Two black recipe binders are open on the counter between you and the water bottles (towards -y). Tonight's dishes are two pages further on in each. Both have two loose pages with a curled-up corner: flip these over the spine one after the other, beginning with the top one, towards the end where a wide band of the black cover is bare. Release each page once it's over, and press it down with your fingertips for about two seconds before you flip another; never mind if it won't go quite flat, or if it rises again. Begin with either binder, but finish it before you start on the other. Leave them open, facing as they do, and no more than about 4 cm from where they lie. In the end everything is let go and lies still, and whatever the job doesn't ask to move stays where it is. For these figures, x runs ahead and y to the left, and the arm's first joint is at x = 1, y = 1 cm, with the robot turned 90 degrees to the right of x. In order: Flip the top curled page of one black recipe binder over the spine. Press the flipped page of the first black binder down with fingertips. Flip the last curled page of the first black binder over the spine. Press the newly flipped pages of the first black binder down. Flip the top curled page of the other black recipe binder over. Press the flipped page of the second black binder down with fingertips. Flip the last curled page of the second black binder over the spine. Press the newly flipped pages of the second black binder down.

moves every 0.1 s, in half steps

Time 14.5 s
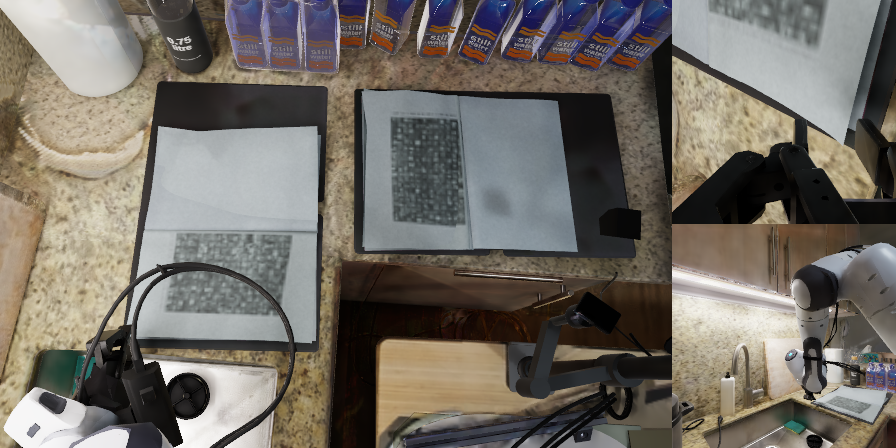C573 R421700272494573568508569428031e493582172

R516514479503502505500
R516514482503502505500
R516516482503502505500
R516514482500504506500
R515508486500504506500
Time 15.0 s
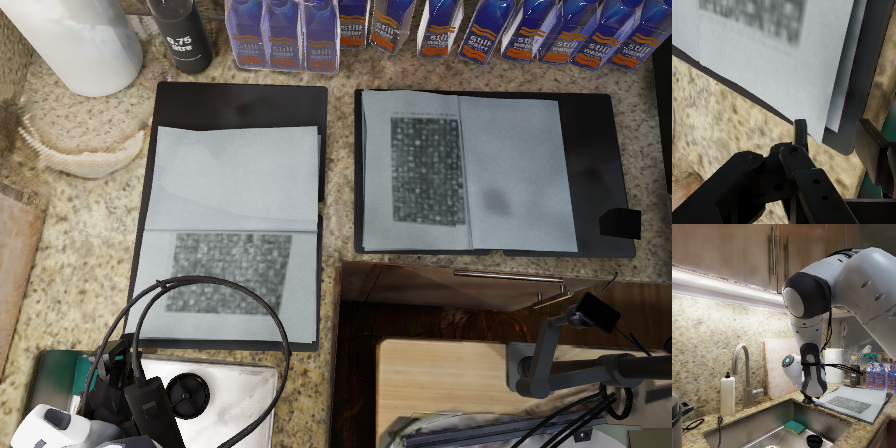C573 R421704269494570571509571431031e490586167

R515508489500504506500
R515510492500504506500
R515508492499504507500
R514504493498502506500
R514498493498502506500
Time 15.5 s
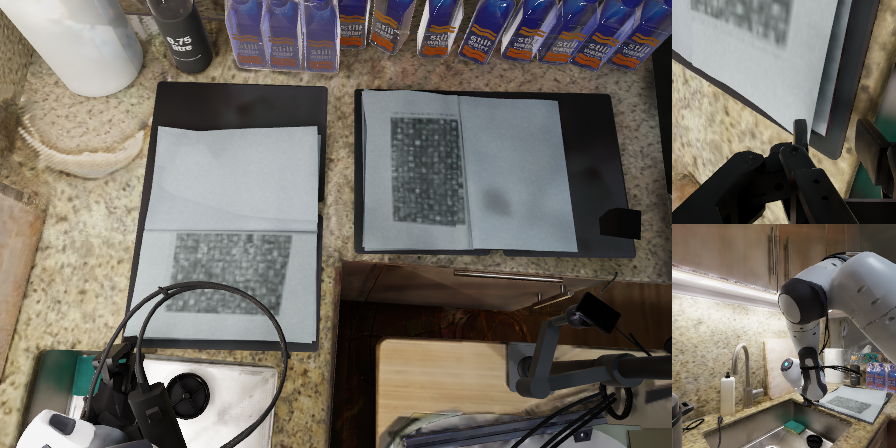C573 R421706269495569572509573432031e488588165

R512496495498502506500
R512494495496504507500
R514494493496504507500
R514494493496504505500
R512498492
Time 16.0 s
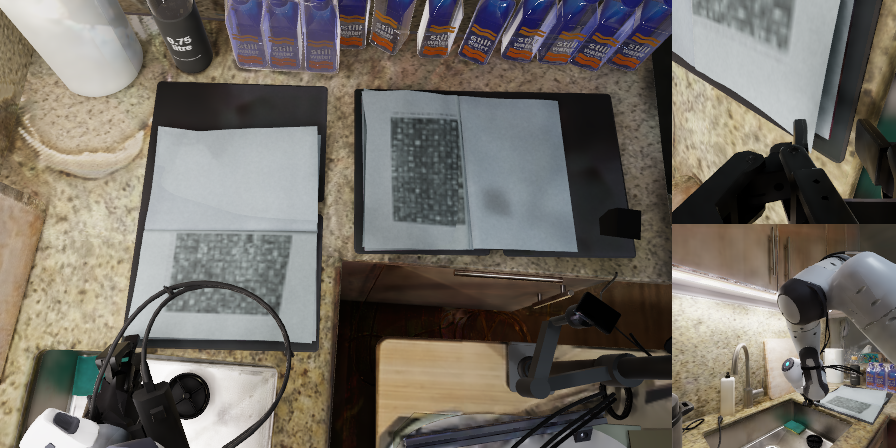C573 R422706269494568573507573432031e488588164

R508498491
R505498491
R502496494
R501496496
hold
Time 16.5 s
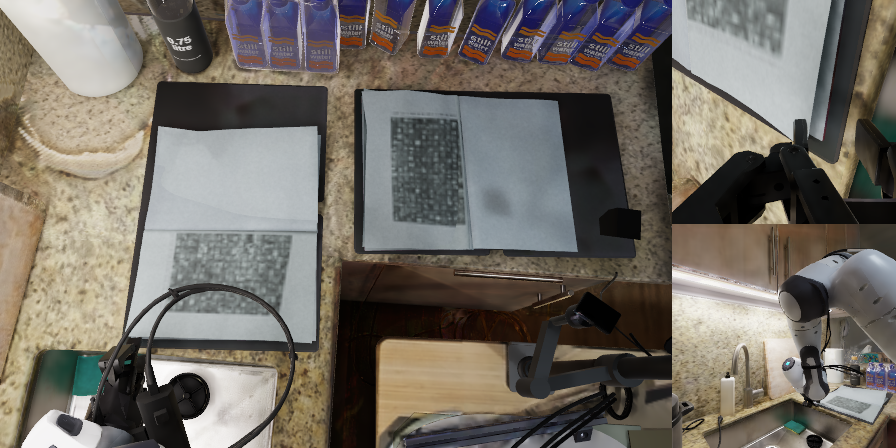C573 R423706268494570572506572431031e489587165

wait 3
R502500504
R502500504
R502500504
R502500504
hold
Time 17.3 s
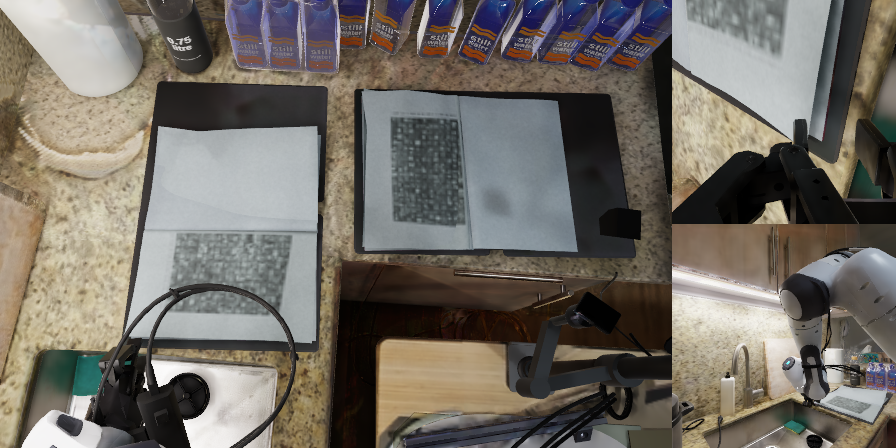C573 R423705268494570571506572431031e490586165

hold
hold
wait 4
R494502513
R490502526502502501500
R491502532
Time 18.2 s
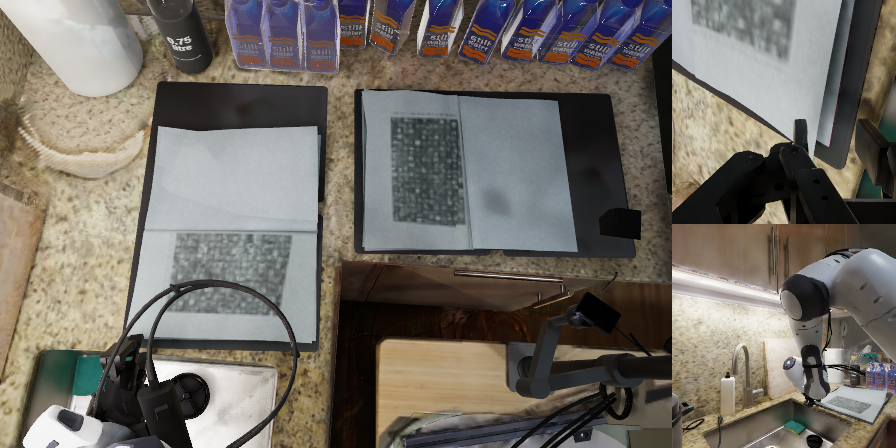C573 R423705270495570572506572431031e490587166

R491504532
R491506532
R489510530
R488506529
R488502529
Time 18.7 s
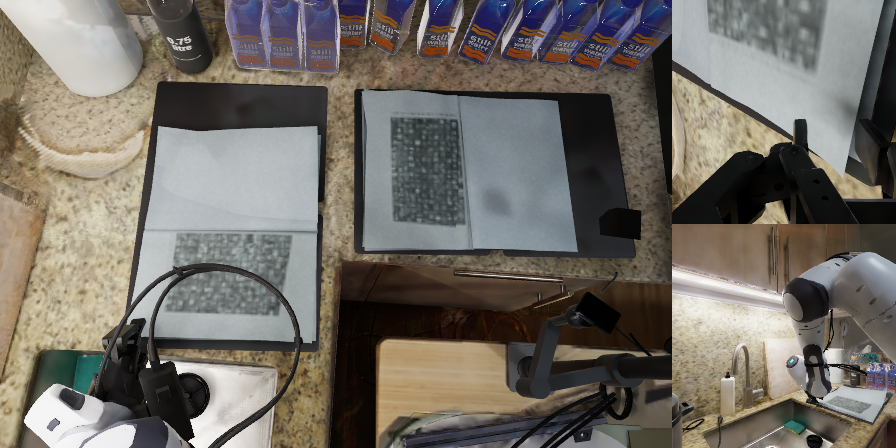C573 R424704276496569572505572431031e489586170

R487484523500498503488
R487470518499498504488
R487436523495500506481
R492404530488504508490
R497380548476504509491
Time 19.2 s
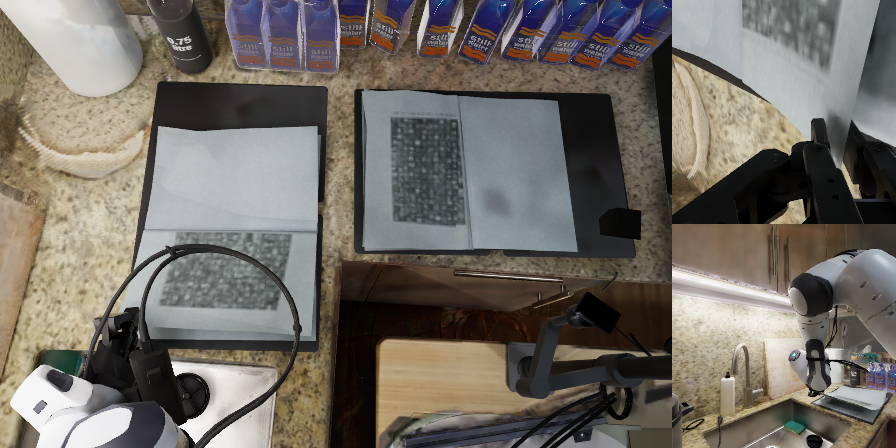C573 R423695282495570571503572430009e493583175

R501372559464504511500
R501386565457502513500
R500398569454500513500
R498422565457498513500
R493446563460496512500
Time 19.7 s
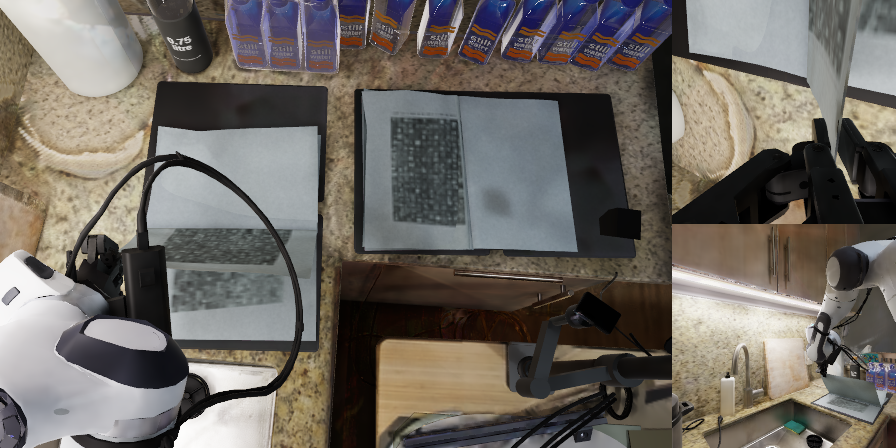C573 R425673298491585552497552415008e509571193

R487474545469496508500
R485492551469496508500
R484502558469496508500
R483508559471496509500
R482516578472498507508
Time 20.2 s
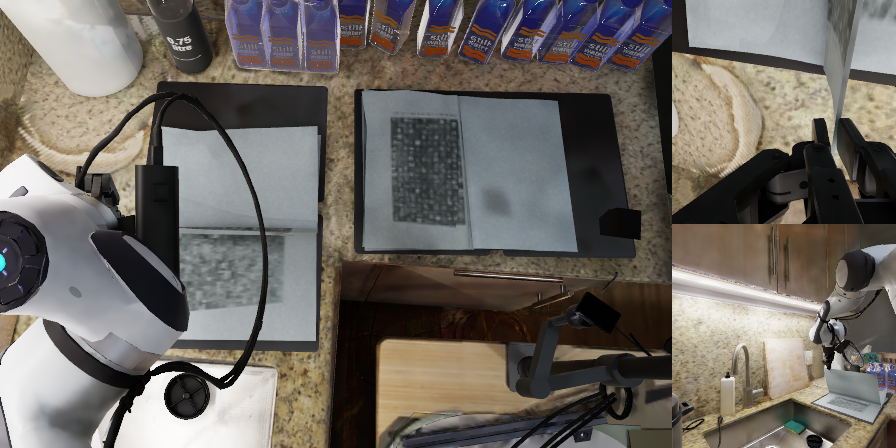C573 R426665309483592535497535406010e512572202

R480526586471498509508
R474534587471498509505
R473544594475498510507
R471552600481498510507
R470558601482498511505
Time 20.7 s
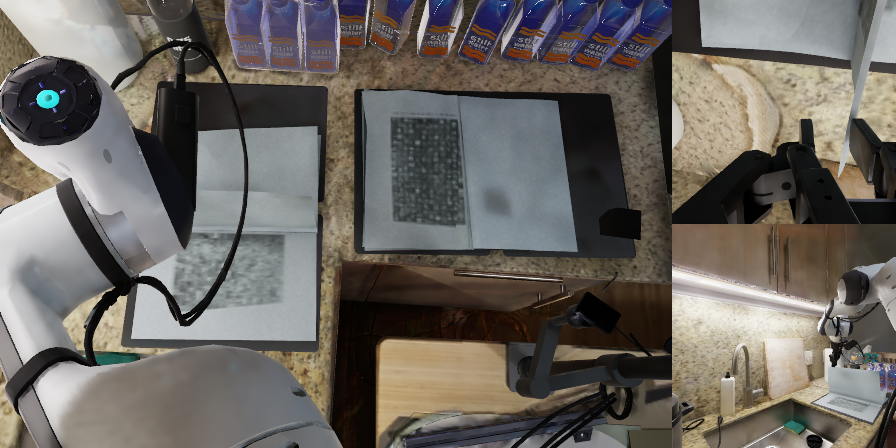C573 R428664325476595520497520402024e509579214

R470568601488498511507
R471576602491498511507
R470580601494500510506
R469586598498500509500
R471590597
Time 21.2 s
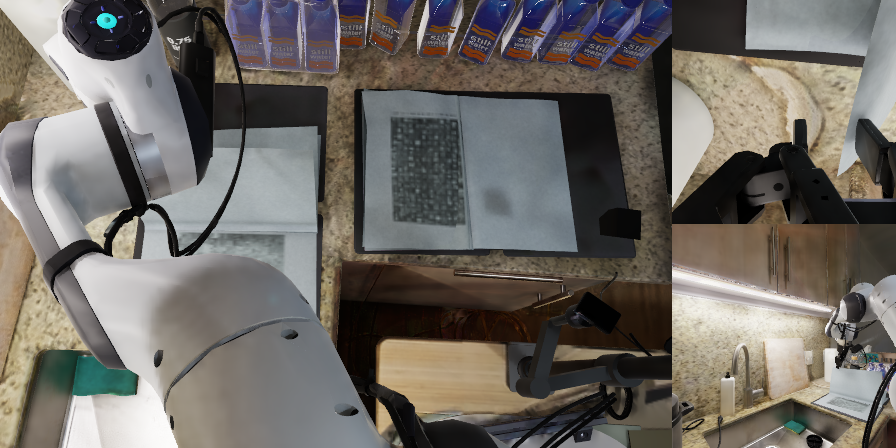C573 R428669342471594518497518402031e505591228

R471590584500500503500
R472598580500502500500
R472604577498502496500
R471596560
R494602537492504491500
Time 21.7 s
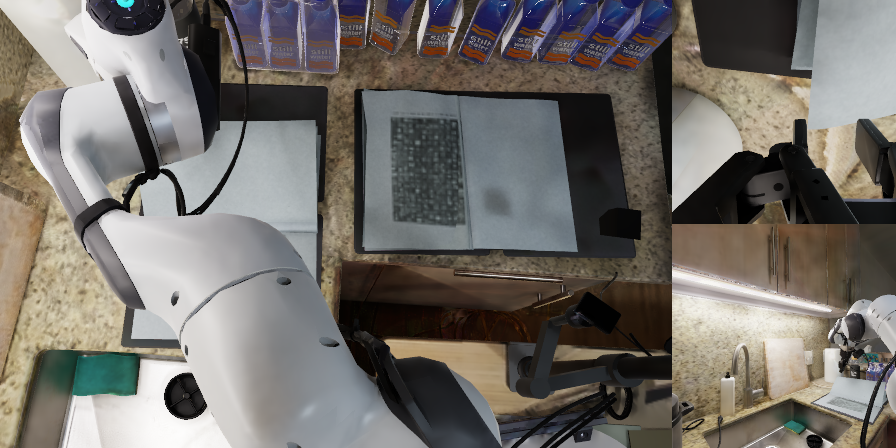C573 R428679355473594519498519402031e503605238

R515606513486506485500
R535612499482508478500
R527592497486508482500
R535590494486508485500
R542592489485506487500
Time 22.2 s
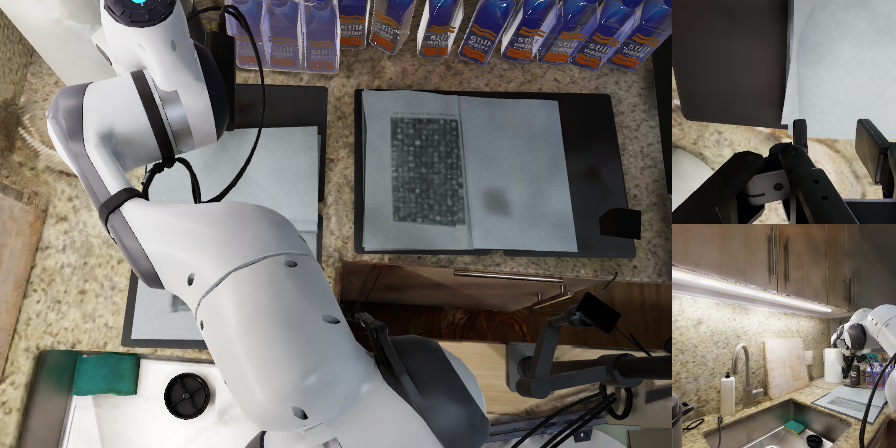C573 R435690355480598510499510401031e503613243

R549596484483506485500
R539586486486506488500
R532584485488504489500
R523582483488504492500
R520580480488502492500
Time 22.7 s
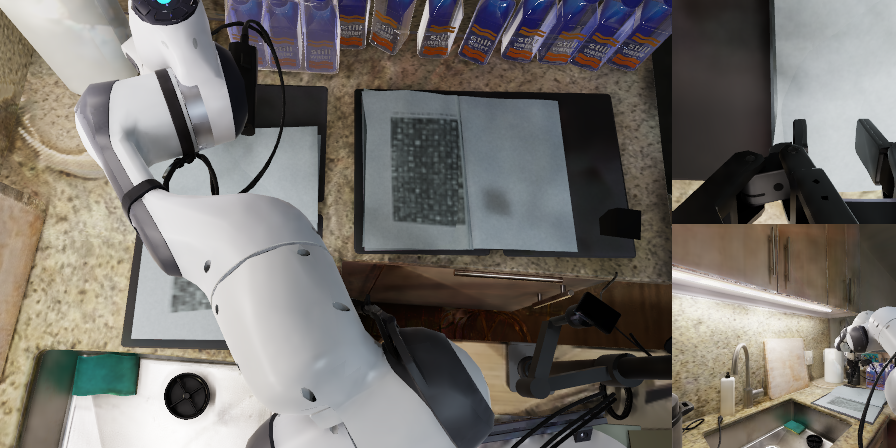C573 R443697354485599503497503400031e505615244

R516576482491502492500
R508574485494502495500
R501570487495502496500
R498570487
R496570489
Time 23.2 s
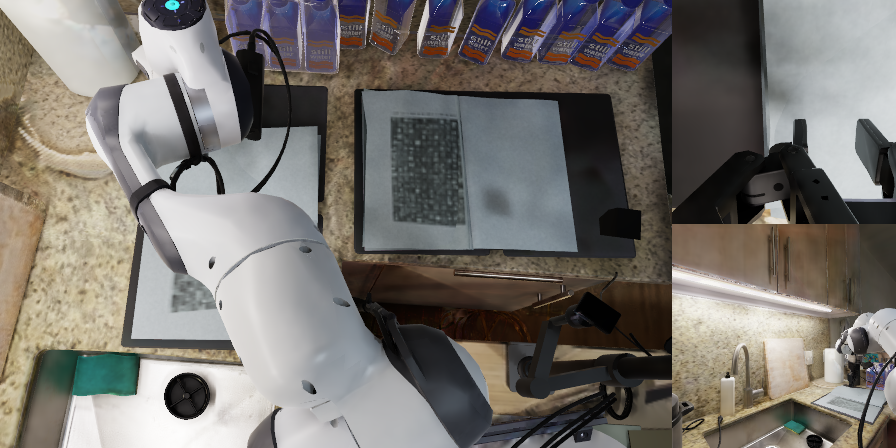C573 R445701353487599501497501400031e505617245

R495570490
R494570492
R492564493
R492558493
R491554495
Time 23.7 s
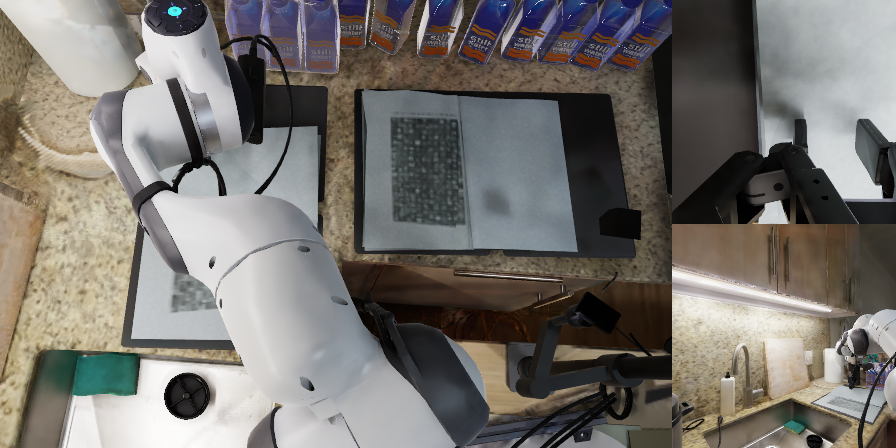C573 R445704352488599500497500400031e505618245

R491552495
R491552495
R491552495
R493546496
R494534498
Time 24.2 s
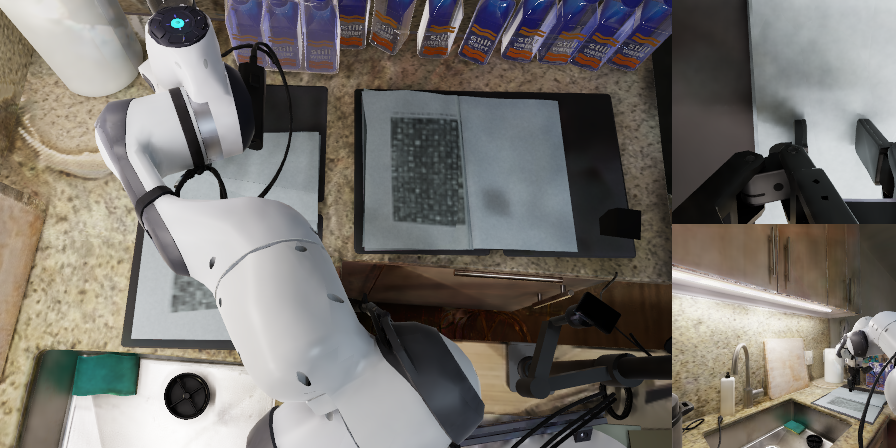C573 R445709352487599500497500400031e504619246

R495516496
R495512496
R495512496
R495512496
R497512497
R498512496
R498512496
R498512496
R498512496
R498512496
R498512496
R498512499
R500512500
R500512500
R500512500
R500512500
R500512500
R500512500
R500512500
R500512500
R500512500
R500486500
R500458500
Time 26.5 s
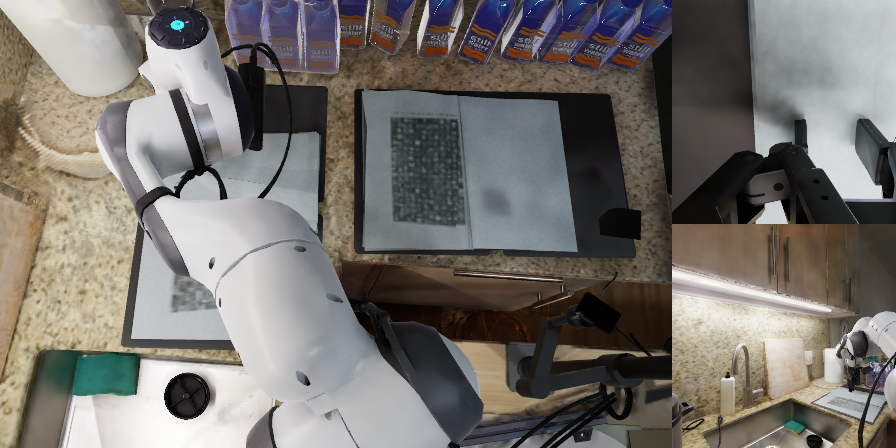C573 R444709352487599501497500400031e504619246

R512440505505512494500
R526426510509522489500
R553420515516534482500
R576422519520542480500
R593430518521546479500
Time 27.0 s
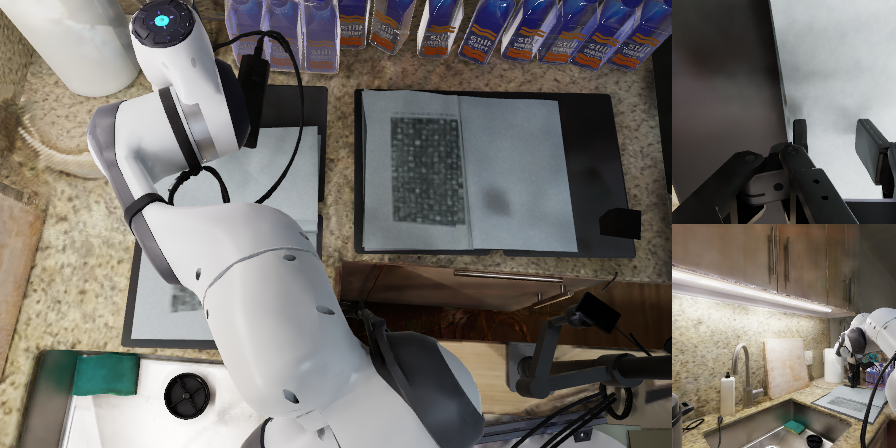C573 R449702357495599511482510402031e503615243

R605438517521550479500
R610446514521550479500
R610450514521550479500
R609454516521550479500
R606458516523550480500
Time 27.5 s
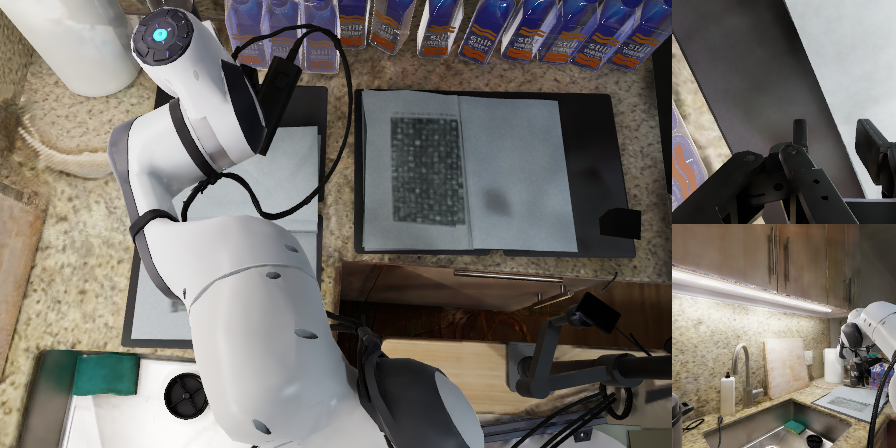C573 R466697363513596524457527414031e501609238

R606460519524550479500
R606464519524550479500
R603466522524550479500
R604472527526550480500
R603478532527550478500
